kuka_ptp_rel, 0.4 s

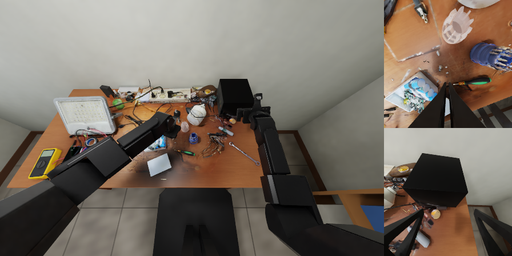R joints -6 7 -1 -87 0 1 35, 613 -268 165, 85 -9 -53, -2 -99 13, 99. L joints 27 -23 -53 79 44 16 -74, 511 128 71, 4 -12 -99, -41 -91 9, 5. Torso joints 0. Base. Camera 219 26 668, 50 0 -87, 0 -100 0

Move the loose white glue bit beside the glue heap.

L: PTP_REL {A1 2.03, A2 1.73, A3 -3.94, A4 -3.35, A5 -0.67, A6 4.02, A7 1.47}
L: GRIP(0.7)
